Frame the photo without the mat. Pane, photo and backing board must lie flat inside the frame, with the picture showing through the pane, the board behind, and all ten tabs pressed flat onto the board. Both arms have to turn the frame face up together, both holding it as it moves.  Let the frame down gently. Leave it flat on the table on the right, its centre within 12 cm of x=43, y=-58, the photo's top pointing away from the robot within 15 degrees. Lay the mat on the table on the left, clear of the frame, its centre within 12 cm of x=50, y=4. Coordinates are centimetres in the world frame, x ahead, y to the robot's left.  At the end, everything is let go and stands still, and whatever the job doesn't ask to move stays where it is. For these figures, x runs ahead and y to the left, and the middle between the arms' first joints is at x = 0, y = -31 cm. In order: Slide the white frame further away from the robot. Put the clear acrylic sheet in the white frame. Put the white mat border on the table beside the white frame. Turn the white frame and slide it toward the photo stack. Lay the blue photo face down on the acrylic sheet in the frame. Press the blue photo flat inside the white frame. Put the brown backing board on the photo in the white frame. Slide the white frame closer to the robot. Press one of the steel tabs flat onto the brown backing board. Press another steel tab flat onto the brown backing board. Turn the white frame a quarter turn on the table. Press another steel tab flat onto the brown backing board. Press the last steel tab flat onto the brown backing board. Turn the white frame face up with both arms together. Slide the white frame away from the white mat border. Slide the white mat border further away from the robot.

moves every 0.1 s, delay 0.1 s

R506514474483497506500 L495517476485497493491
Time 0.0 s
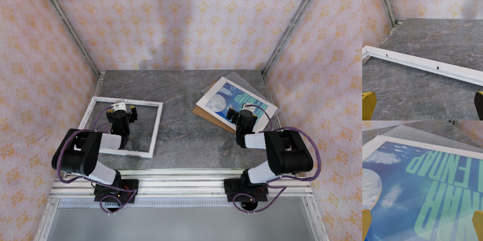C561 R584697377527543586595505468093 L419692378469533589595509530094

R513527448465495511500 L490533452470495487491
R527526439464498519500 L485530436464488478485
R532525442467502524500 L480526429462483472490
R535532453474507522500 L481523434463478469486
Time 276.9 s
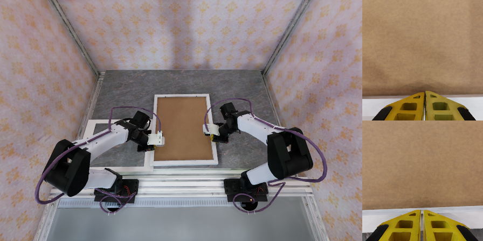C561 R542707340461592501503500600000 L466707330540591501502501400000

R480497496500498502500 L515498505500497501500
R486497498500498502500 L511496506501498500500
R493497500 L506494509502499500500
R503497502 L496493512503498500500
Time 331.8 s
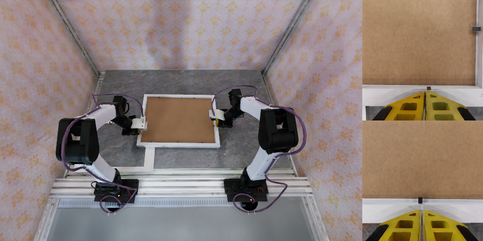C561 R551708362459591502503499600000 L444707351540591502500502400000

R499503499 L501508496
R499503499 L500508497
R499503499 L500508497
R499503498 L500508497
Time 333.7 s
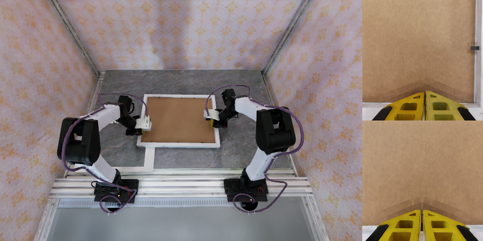C561 R544709361460591501503500600000 L449708351540592501499501400000

R509493502 L497498498
R518491503 L489496500
R516491505 L490497502
R514492506503500501500 L492497503501499500500
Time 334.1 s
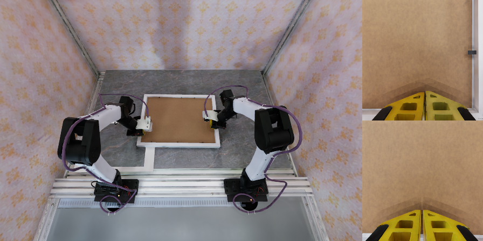C561 R543709361459591500503501600000 L450708350541591500498501400000

R513500502503500499500 L492505500
R514508500503500499500 L491513498
R513508498 L493512496
R512506496501501497500 L493511495499499503500
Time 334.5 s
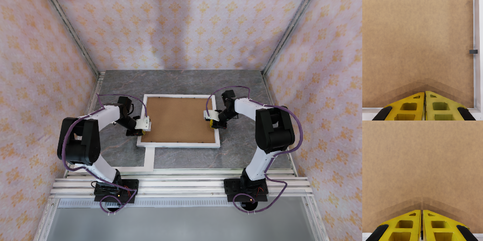C561 R543710361455589501503500600000 L450708350544590501499502400000

R511506496500500495500 L494509495498499505500
R510506496499500494500 L494508495497499506500
R509506496499500494500 L494507495497500506500
R508506497499500494500 L495507495497499506500
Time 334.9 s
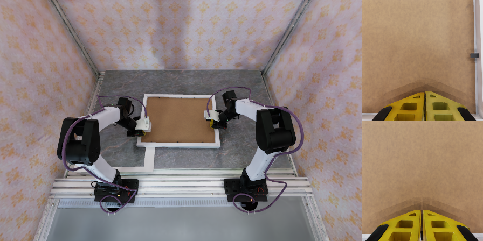C561 R543710361454589502504499600000 L451709350546589502499503400000

R510506494498500494500 L494507492496499506500
R510507491496500494500 L493507489495499506500
R512493492496499494500 L491494490495500506500
R513479494496498494500 L488481491495501506500
R523478497498499494500 L479479496496500506500
R531478503500500495500 L471480503499499506500
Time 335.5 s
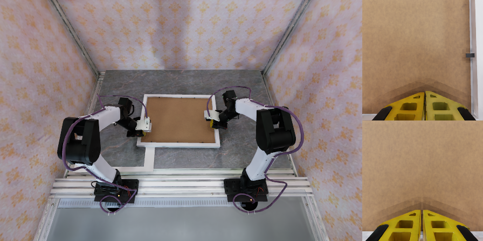C561 R544709361456590500503501600000 L450708349544590499498500400000

R526482503502500497500 L476483505501499504500
R520483504503500497500 L486486502501501503500
R512484502503498497500 L495487500501502502500
R509484501503498498500 L497487500
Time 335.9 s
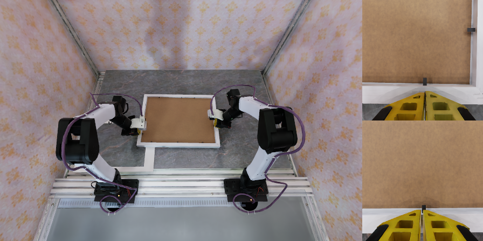C561 R549708361457591500505503600000 L444707350542591500501499400000

R509484501503498498500 L498487501
R508484501503499498500 L499487501
R507484502503499498500 L499488502
R504485503503500499500 L499490501
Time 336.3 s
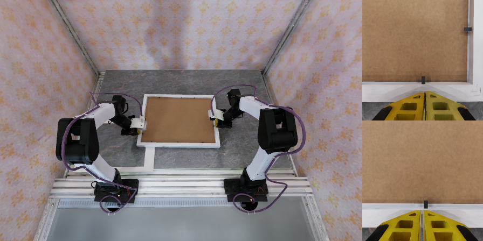C561 R551707360459591499504502600000 L443705350541591499500499400000

R502489503 L499494500
R500496501 L499497500
hold
hold
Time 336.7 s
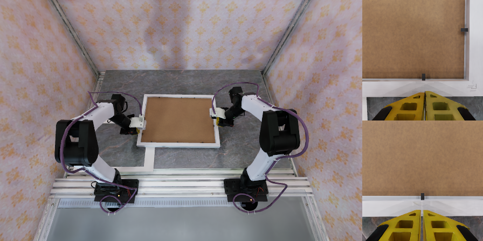C561 R551704361460592501503500600000 L443704350540591500500500400000

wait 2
R500501518498500500500 L501501520
R501500536497499500500 L502500538499500500500
R502502552496499500500 L502503554
R504509552493499500500 L502509554495500500500
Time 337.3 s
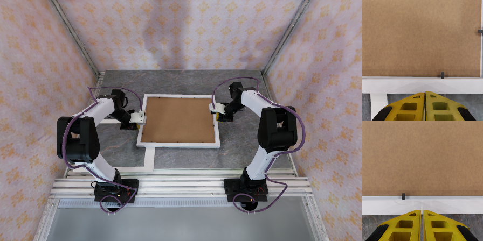C561 R551701370460591504503498600000 L443701359540591503499503400000

R504512548492500500500 L502511549492500500500
R503511547492500500500 L502510547492500500500
R502513548495500500500 L503510547492500500500
R502517549497500500500 L503512545492500500500
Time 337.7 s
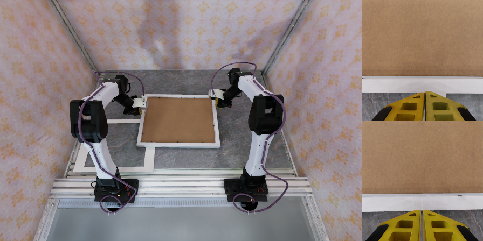C561 R552700392460591505504497600000 L444700380540591503499504400000

R501519527496500500500 L503516545494500500500
R501519506494499500500 L503521544496500500500
R501518490492499500500 L503521524495500500500
R500515493494499500500 L502520506493499500500
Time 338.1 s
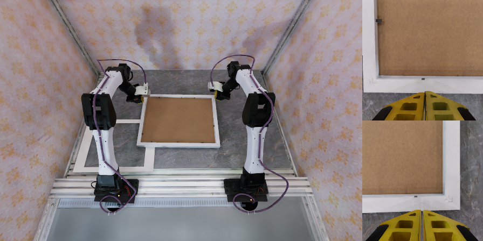C561 R552701403460591506504495600000 L444700399540591506499507400000

R500515496495500500500 L502518492492499500500
R500515497496500501500 L502517493493499500500
R500514498496500501500 L502517495495500499500
R500511498 L502517496495500499500
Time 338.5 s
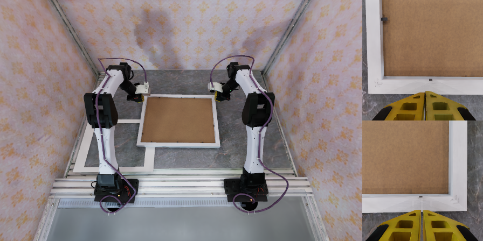C561 R552703402460591503504498600000 L444701400540591504499505400000

R500506499 L502515497495500500500
L502512497496500500500
R498497500 L502505499
R498497500
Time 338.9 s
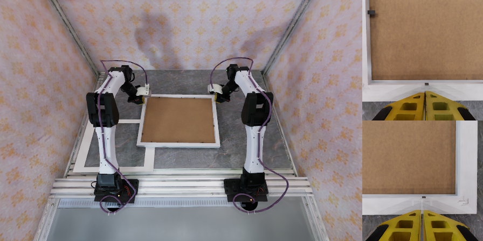C561 R553705401460592501504501600000 L444706399540592500499500400000

R498497500 L501497501
R499497500 L500498501
R499498500
R499498500
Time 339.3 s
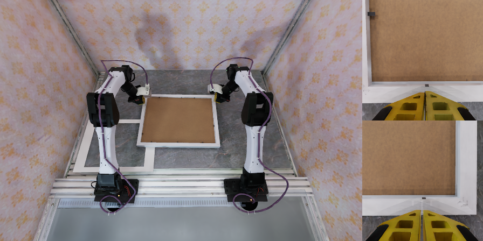C561 R553705401459591501504501600000 L444705399540592500499500400000

R500498500
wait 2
R497501502 L501501499501499499500
R493503504 L502504499
R494504504501500500500 L502505499
R495505504 L502505500
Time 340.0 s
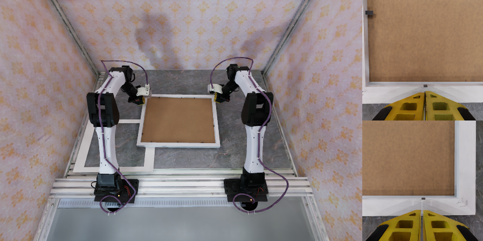C561 R552705401459591501504500600000 L444706398540592499499499400000

R497512502 L502507501
R497518501 L502511501
R497518501 L501509501
R497515501 L502508501
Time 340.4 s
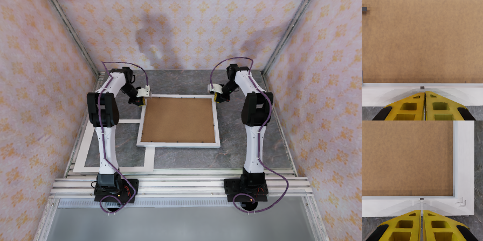C561 R552706401459591501504500600000 L444708398540592499500499400000

R497510503 L502508501
R497509503 L502507501
R497509502 L502507501
R497509502 L502507501
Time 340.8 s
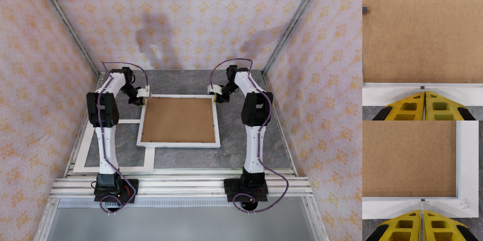C561 R552707401459591502504500600000 L444708398540592499500499400000

R497508501 L502507501
R497506501 L502507501
R498505500 L502507501
R498504500 L502507501
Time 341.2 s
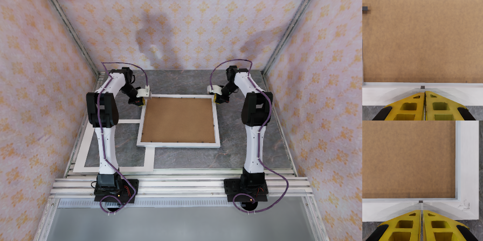C561 R552708402459591503504499600000 L444708398540592500500500400000

R498504499 L503506501
R499504499 L503506500
R499504499 L503506500
R499504499 L502506501
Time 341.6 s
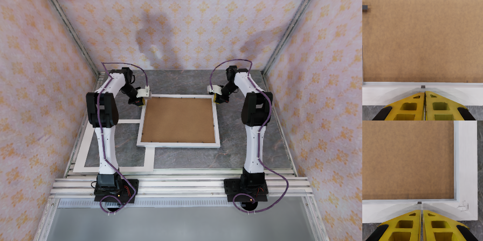C561 R552708402458591503505499600000 L444708398540592501500501400000

R499503499 L502506501
R500503499 L503506500
R500503499 L503506500
R500503499 L502506501
R500503499 L502506501
R500503499 L503506500
R499501499 L504503500
R498499498498500499500 L505500500499500499500
R493499499 L510500501
R488498500 L515500501
R484498500 L520499501
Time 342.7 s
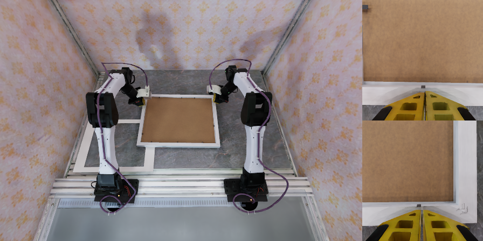C561 R551708402459591503505499600000 L444708398540592501501500400000

R479498499 L525499501
R474498499 L529499500
R471497499 L532499500501503499500
R476497498500498503500 L528499499501504498500
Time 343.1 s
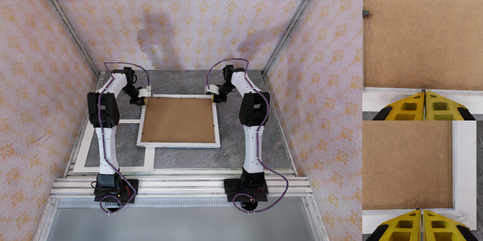C561 R549708403462592503506500600000 L447708398539592501502500400000

R483497498500498503500 L520499498501504498500
R502496498500499503500 L500499499
R521491502501501503500 L481498501
R522491504502502503500 L479497506501499498500
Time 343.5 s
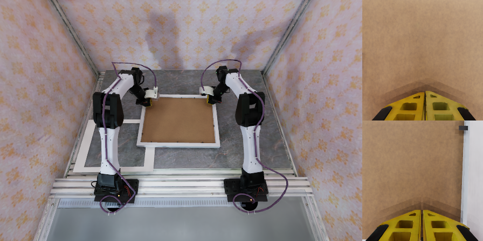C561 R542710401461592500502501600000 L454708397539592499497500400000

R519491507503502502500 L483497507502499498500
R519502504503501500500 L491507503
R519512502504501499500 L494518500
R517512499502501498500 L495517498500501499500
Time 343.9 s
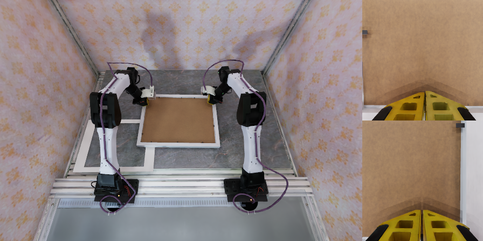C561 R543710401456590501503501600000 L451709398541591501499501400000

R515511497500501496500 L493514495
R514511497499501495500 L492512496499500503500
R513511497499501495500 L493512496498500503500
R513511497498501495500 L494512496498500504500
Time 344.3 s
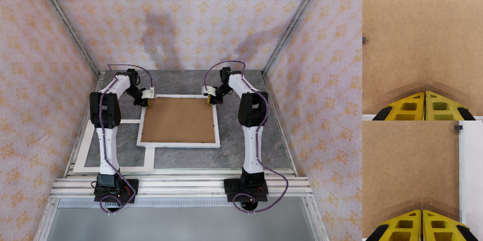C561 R543710401454589503503499600000 L452710398543590502499503400000

R513511498498501495500 L495512496498500504500
R513511494496501494500 L494512493496500504500
R514512490495501494500 L493512490495500504500
R516495492495500494500 L491496491494501504500
R518479493495499494500 L489480492494501504500
R527478497496500494500 L479479497496500504500
R535477502500501495500 L471481504500500503500
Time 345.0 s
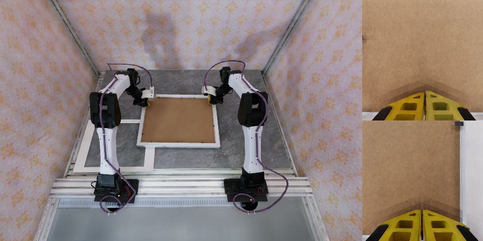C561 R544709401457590501503500600000 L451708397543590500499501400000

R530480501 L475490501
R526481501 L478495499
R524482501 L486496499
R522483501502501498500 L492496499
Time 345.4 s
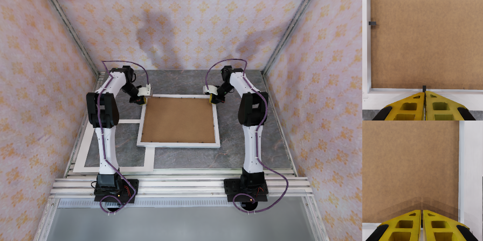C561 R546708401457590500503501600000 L447705398542591501500501400000

R519483500502501497500 L493496499
R518483500502501497500 L494497499
R516483500 L494500498
R513483501 L495501499
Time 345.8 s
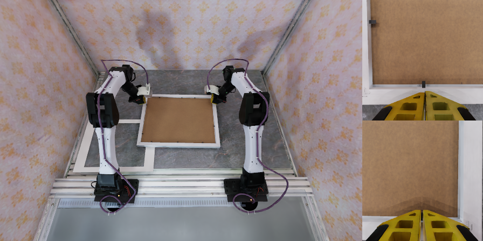C561 R548708401457590499503502600000 L446704398541591500498501400000

R509484502 L497501500
R500485503503499501500
R491486503503498502500
R491488503503499503500
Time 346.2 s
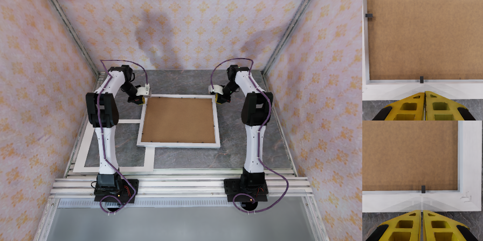C561 R554707401461592500505502600000 L445704398540592499498500400000

R492493502502499503500
R492497500
R493501500
R493502500
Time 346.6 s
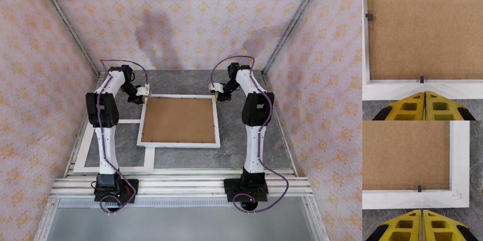C561 R554704402461592502505500600000 L445704398540592499498500400000

R495502500
R498503500
R500503501
R500503501
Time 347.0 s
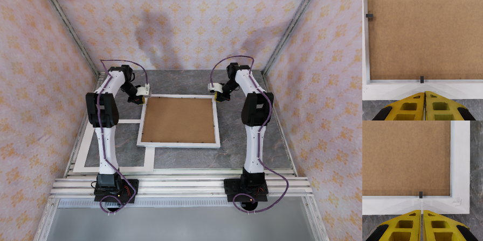C561 R552703402459591502504500600000 L445704398540592499498500400000

R501504501
R501504501
R501504501
R501504501
R501503501
R501503501
R501503501
R500497494497511496500
R498491486494522492500
R494488473491538487500
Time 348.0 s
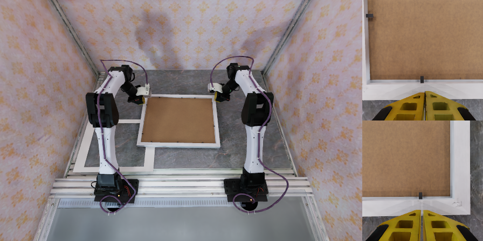C561 R552705400460591501507503600000 L445704398540592499498500400000

R490479468492549483500
R488479464496555482500
R488484464498559482500
R491493461501562484500
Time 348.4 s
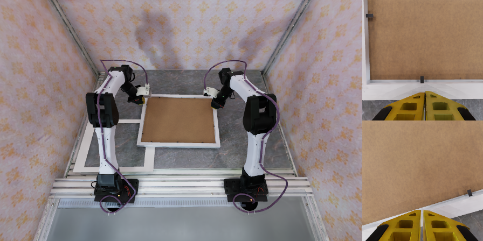C561 R546701386474596501544511589000 L445704398540592499498500400000

R492497461504564485500
R491496459510564488500
R490493461515565490500
R488491460521565495500
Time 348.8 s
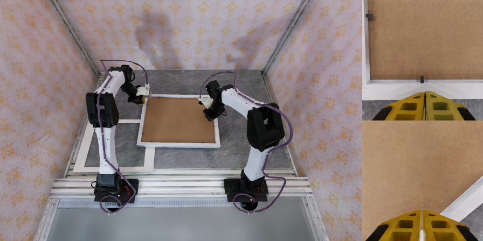C561 R539702366491599507583503556000 L445704398540592499498500400000

R487491461525565499500
R485493457527559505500
R482494456529553510500
R485500456523532509500
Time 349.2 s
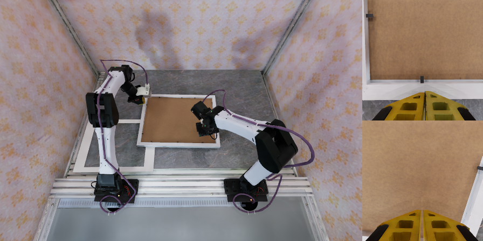C561 R531703345503597523599495511000 L445704398540592499498500400000

R487506459517513506500
R495503481512507503500
R500498499510506502500
R502493512510508502500
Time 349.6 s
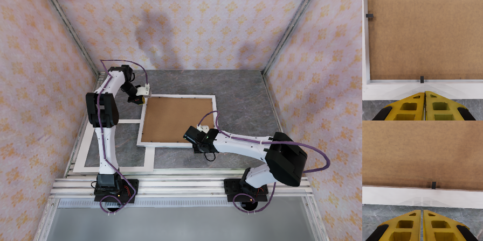C561 R526706329501595531600498502000 L445704398540592499498500400000

R504493513509507501500
R505493511508506500500
R506494511508505499500
R506494509507504499500
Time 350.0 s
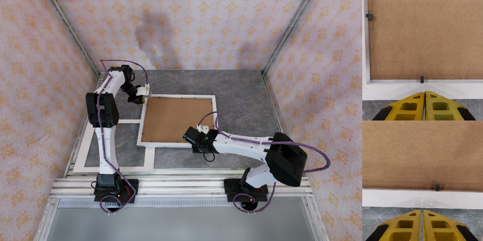C561 R526705330500594534600500499000 L445704398540592499498500400000

R505496507505503499500
R503498504503502499500
R501499502
hold
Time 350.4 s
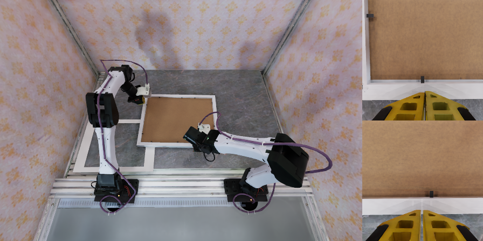C561 R527704332502592539600500496000 L445704398540592500498500400000

hold
hold
hold
R500503505500498501500 L501506502
R501504511500497501500 L503513505501499500500
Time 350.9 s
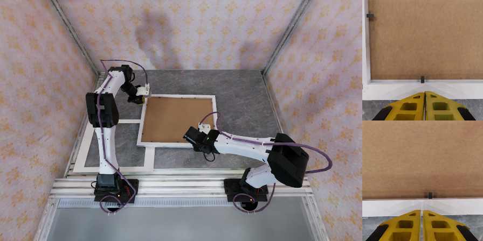C561 R527704332502592540600499495000 L445704398540592500498501400000

R504506515 L502514505
R505507516499497500500 L501515502501500500500
R502510510499497500500 L498521496
R499512504498497500500 L496527491
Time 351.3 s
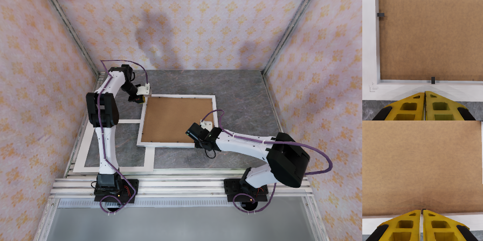C561 R529704337502591542600501493000 L445705401540591504499504400000

R499517497497497500500 L496522489496500500500
R500519494497497500500 L498514490496500500500
R502521491497497500500 L498513490496501501500
R503521489497497499500 L499513490496501501500
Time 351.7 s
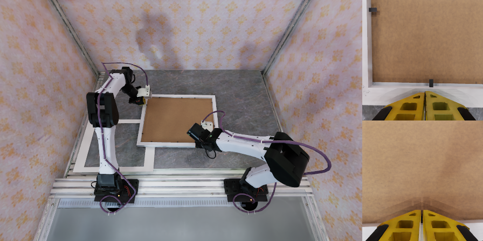C561 R530707337502590543600501493000 L445708400541591503499504400000

R502517492496497499500 L498514490496501501500
R504516493495497498500 L498514490496501501500
R504516494494497497500 L498514490496501501500
R503515494494496497500 L498514490496501501500
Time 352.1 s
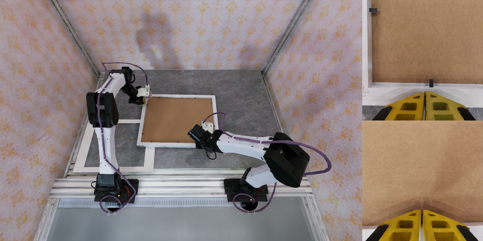C561 R530708338501590544600503493000 L445708400542591503500504400000

R503515495494496497500 L498514490496501501500
R503515496494496497500 L498514490496501501500
R506516494492497496500 L499514489496501501500
R510518490491497494500 L498514487495501502500
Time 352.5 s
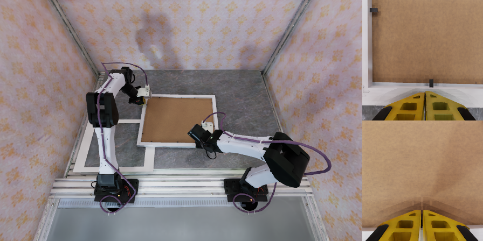C561 R530708338500589545600503493000 L445708400542591503500504400000

R507503490491498494500 L498508487494501502500
R503488489491499494500 L498501487493501502500
R498485481492497496500 L499495490495501502500
R492486477495496500500 L500489494496501502500
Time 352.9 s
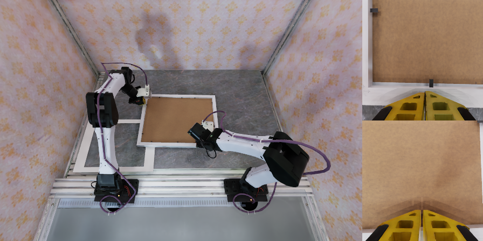C561 R531707339503590543600500492000 L445708400542591503500503400000

R494493478496497501500 L500489496498501502500
R497496484497498500500 L500492496498501502500
R502500490496500499500 L499498492496501502500
R502501492496500499500 L499498492496501502500
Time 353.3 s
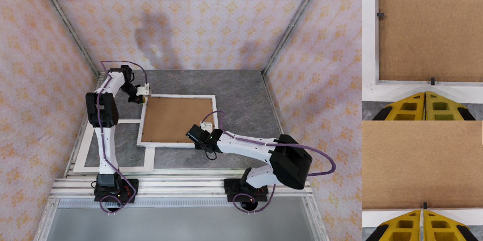C561 R529704335501590543600501495000 L445706401542590504500504400000

R502501493497499499500 L499498493496501502500
R501501494497499499500 L499499493497501502500
R500500495497499499500 L500500494497501502500
R499500496 L500502495498501502500
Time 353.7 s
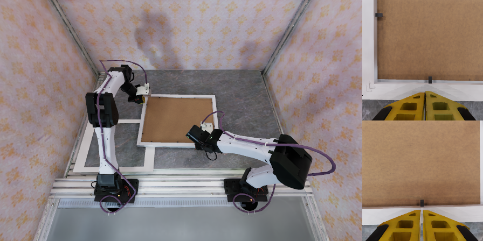C561 R530704334502591541600500495000 L445705400542591502500502400000

R498499497 L500501496
R497499499
R497498501
R497498502
